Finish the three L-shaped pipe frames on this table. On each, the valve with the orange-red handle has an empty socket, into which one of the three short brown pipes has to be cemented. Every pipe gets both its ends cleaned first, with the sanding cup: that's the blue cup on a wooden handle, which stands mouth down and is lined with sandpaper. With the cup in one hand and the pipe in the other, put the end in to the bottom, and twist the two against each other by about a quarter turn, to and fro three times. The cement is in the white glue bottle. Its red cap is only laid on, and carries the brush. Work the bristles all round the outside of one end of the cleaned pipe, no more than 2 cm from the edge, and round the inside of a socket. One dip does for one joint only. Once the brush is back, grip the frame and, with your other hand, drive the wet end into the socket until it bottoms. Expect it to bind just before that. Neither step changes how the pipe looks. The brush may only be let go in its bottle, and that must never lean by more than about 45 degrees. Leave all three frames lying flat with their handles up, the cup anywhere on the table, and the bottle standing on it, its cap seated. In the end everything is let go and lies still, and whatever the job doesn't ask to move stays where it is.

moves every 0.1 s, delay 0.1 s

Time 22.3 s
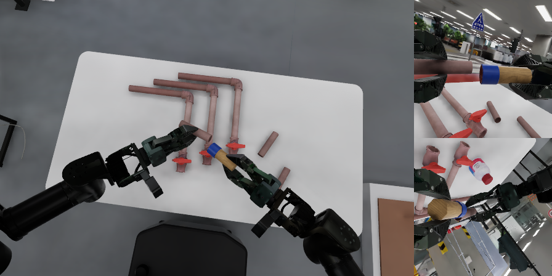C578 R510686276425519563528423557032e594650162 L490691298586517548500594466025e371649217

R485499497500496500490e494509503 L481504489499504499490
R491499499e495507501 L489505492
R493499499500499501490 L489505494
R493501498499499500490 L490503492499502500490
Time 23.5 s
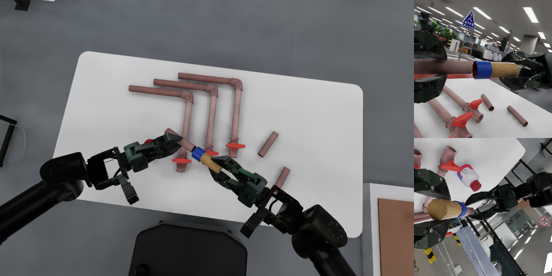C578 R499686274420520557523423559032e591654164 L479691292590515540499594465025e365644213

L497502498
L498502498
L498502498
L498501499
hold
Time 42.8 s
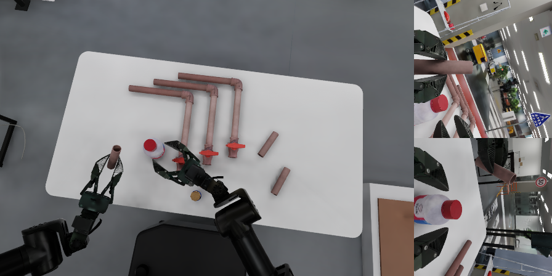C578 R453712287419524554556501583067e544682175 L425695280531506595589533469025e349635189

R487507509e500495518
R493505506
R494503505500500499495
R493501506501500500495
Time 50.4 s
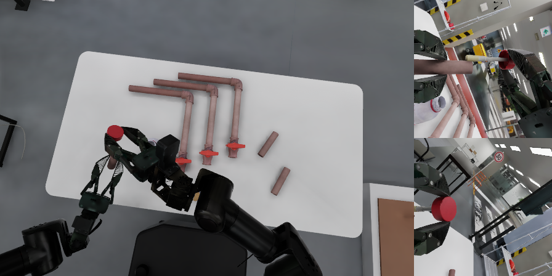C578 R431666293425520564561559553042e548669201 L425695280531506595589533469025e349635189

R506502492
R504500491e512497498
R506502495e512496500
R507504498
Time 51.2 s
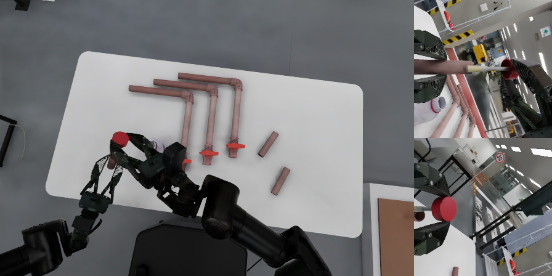C578 R435667288425521563561558553042e554668199 L425695280531506595589533469025e349635189

R508506504
R512506502
R509506505
R502504508
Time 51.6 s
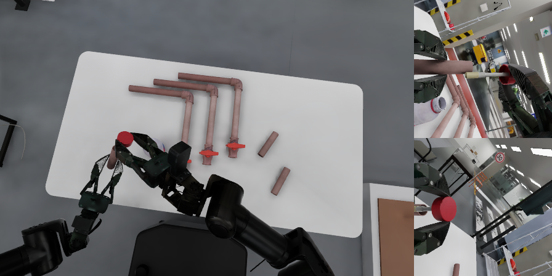C578 R438669289425521563561559553042e555668198 L425695280531506595589533469025e349635189

R502504507
R506504506
R507503506 L502500500
R507502508
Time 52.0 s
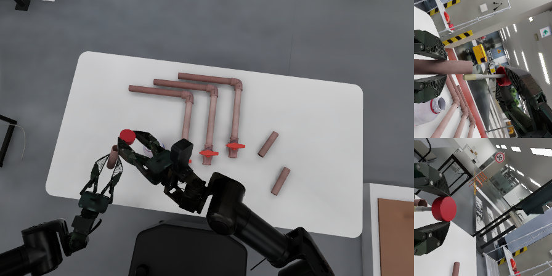C578 R439671292425521563561559553042e556667199 L425695280531506595589533469025e349635189

R509494510
R511487513
R508489510
R504495504
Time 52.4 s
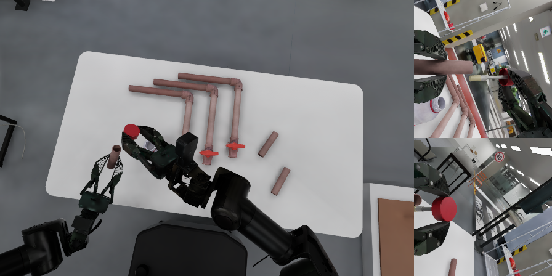C578 R442669295425521563561559553042e557666200 L425695280531506595589533469025e349635189

hold
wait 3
R501498501502499500490 L497503499500502500490
R502495502503498498490 L493505498499503500490
R507495503506495495490 L487509497497506501490
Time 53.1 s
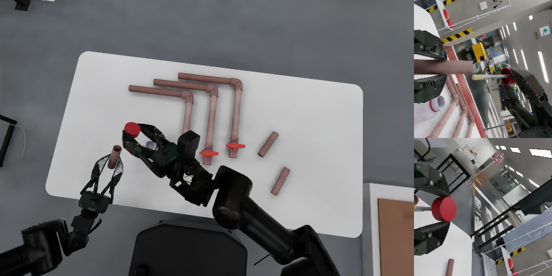C578 R443668295425520563561558555042e558665201 L425695280533506594589532467025e349635189

R510495503509493493490 L485512495495509502490
R516501502511492491490 L485514494494512503490
R517505497512490489490 L488514492493514502490
R520511495512490488490 L494512491493515503490
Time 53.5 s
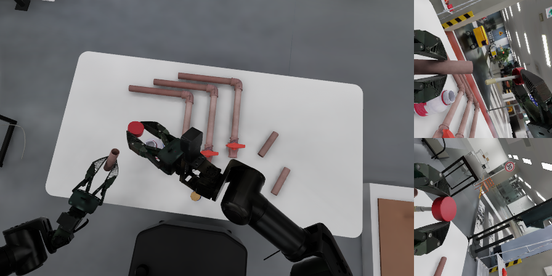C578 R446667295420520556558544568042e563660202 L422699278547513587582530451025e348630188

R520513493512489489490 L499510491493516503490
R519516491512489489490 L503507492493516502490
R520516492512490489490 L502508493493516502490
R520516492512490489490 L503506494493517502490
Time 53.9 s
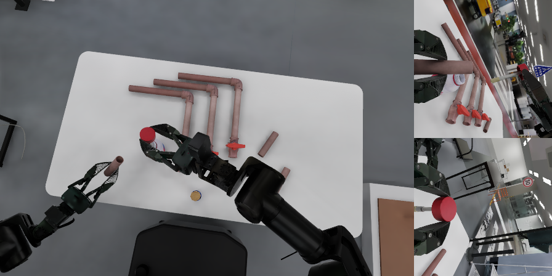C578 R453672291415523546551522583042e571654202 L423704273567524571566525429025e347625188

R519515492512489489490 L502506495493516503490
R519515491512489489490 L503506495494516503490
R520516492513490489490e511495493 L504507494494516502490
R520516492513490489490e510496493 L504507495493516502490
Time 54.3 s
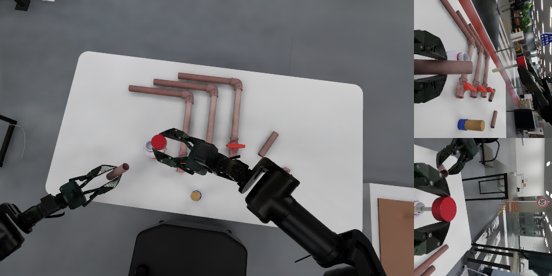C578 R461677287412529537538499592042e577650200 L426707268581533548545517412025e347625189

R519516491512490490490 L504506495493516502490
R520517491511490490490 L504505497494516502490
R520516492512489489490 L505507496493516502490
R520516492512489489490 L504505497494514501490
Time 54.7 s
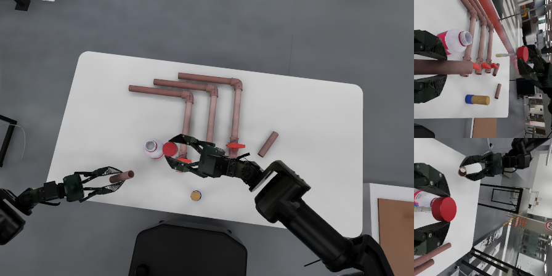C578 R468684283411537528521478595042e580648198 L429711263589540522521507402025e349629192

R520515492512490489490 L503503499496512501490
R520516491512490489490 L502503500497508501490
R520516491512489490490 L501502501498505501490
R521517491512489490490 L500502501
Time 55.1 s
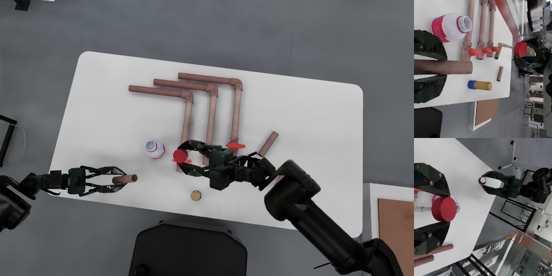C578 R475690278414545522501459591042e583645197 L431713261591542504505500400025e351634196

R522518492512490489490 L499500503
R524519491512490489490 L498500502
R525520490511490490490 L498500501
R527522489511490490490e506500492 L498500501
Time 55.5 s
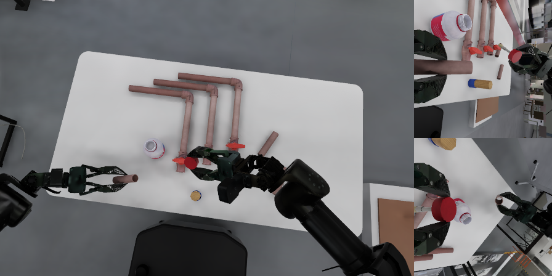C578 R484697274418554517480445581042e586643195 L431713262591542503504500400025e352635197

R528521489511490490490e505500491
R528522489511490491490
R528522489511490490490
R528523488511491490490
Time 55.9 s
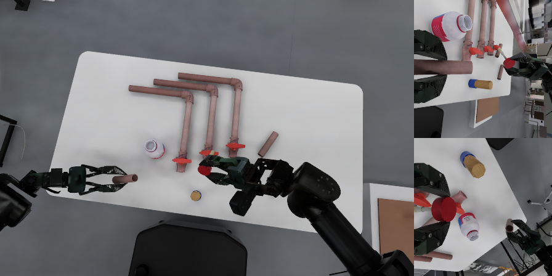C578 R494705269424563514460437566042e588642192 L431713262591542503504500400025e351635197

R528521488511490490490
R529521488510490490490
R528521489511490491490
R528521489511490491490
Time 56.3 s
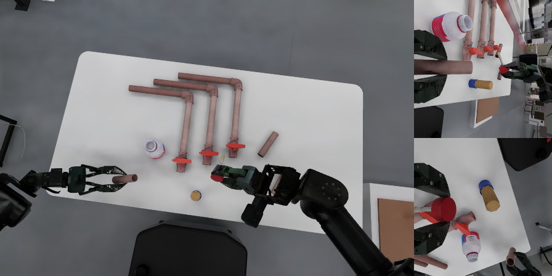C578 R505714264431571514443434549042e591640189 L430713262591542503504500400025e351634197

R527521489510491490490
R517513492506495494490
R511511492505495496490
R511514493506494495490
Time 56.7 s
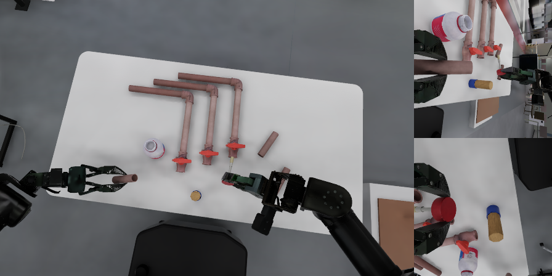C578 R514721261438576517430436532042e593639186 L430713262591542503504500400025e351634197

R512514493506494495490
R507509494503496497490
R505509495502497497490
R504509496503497497490
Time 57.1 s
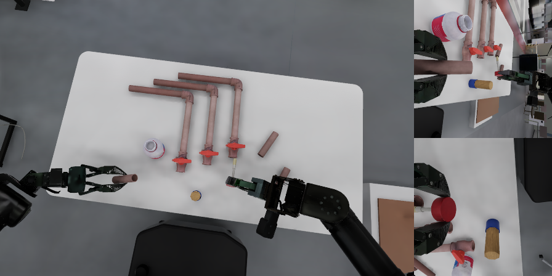C578 R518724259441578518425438524042e594638185 L430713262591542503504500400025e351634197

R503509496503497498490
R504508497502498498490
R503507497502498498490
R502507497502498498490
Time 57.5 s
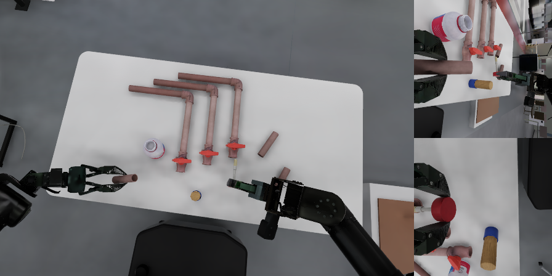C578 R519727259443580519422440519042e594639185 L430713262591542503504500400025e351634197

R501508498501498498490
R500506498
R499503499
hold
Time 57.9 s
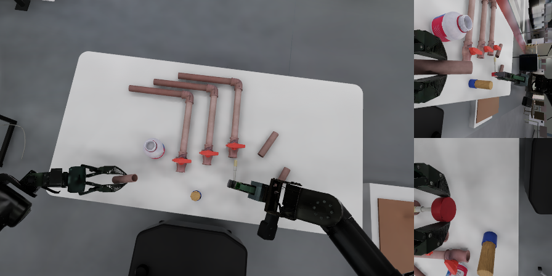C578 R520729258444581520421441516042e594639185 L430713262591542503504500400025e351634197

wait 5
R497506501498500500490
R495512504496500501490
R493512507
R494508509
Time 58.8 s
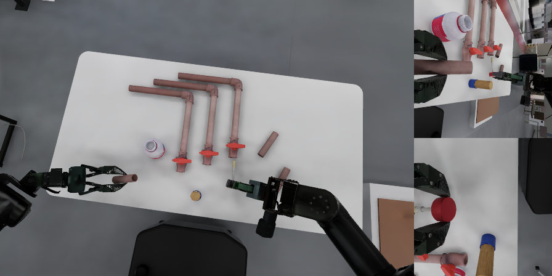C578 R518733258444581516421441518042e592641187 L430713262591542503504500400025e351634197

R497504510
R500500513
R501498514498500500490
R501498512495500500490
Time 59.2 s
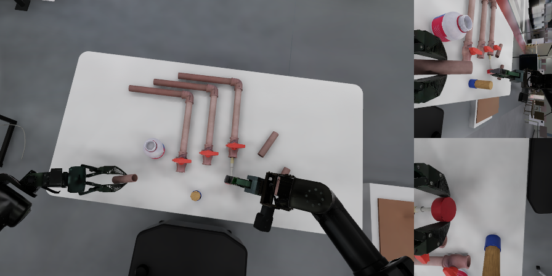C578 R518735262443581515421441519042e588643191 L430713262591542503504500400025e351634197

R501498509492500501490
R502498506491500501490
R505500504497500500490
R508502502502500499490
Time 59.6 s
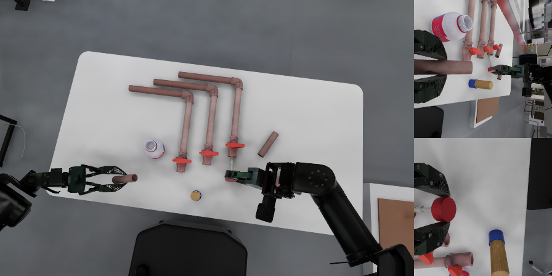C578 R517734264442581507422442524042e584643198 L430713262591542503504500400025e351634197

R509502499506501498490
R507501499508501498490
R503499497509500499490
R501499499509500499490
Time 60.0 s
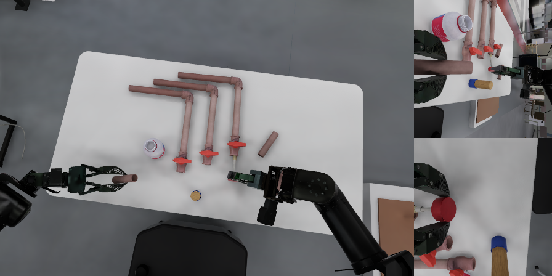C578 R520735265444581515421442520043e587642194 L430713262591542503504500400025e351634197

R498499499508500499490
R496499499508500500490
R495498500507500500490
R495499500505500500490
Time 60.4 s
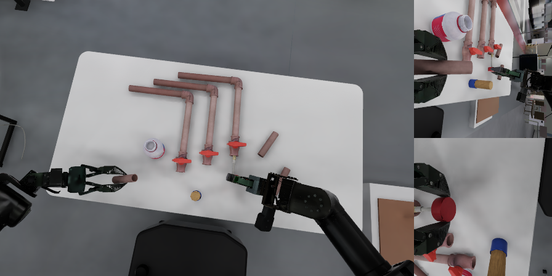C578 R519735265444580524420441513042e591642188 L430713262591542503504500400025e351634197

R493499501502500500490
R493499501
R492498502497500501490
R493498502494500501490
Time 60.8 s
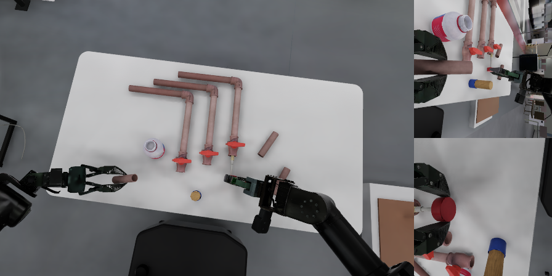C578 R517735264445579525420441512042e591643188 L430713262591542503504500400025e351634197

R496497504493500501490
R497497504492500501490
R500498504491500501490
R501498504491500501490
